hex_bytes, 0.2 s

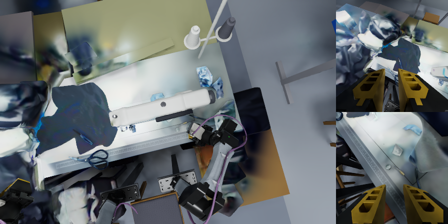R 121 860 -31, -58 78 24, 42 4 91, 30. L -484 552 -188, -45 70 55, 78 0 63, 22. Camera 952, 0 100 8, 100 0 0

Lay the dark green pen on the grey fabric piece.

7318F88067A68767EFAE6800800800800800800C3C
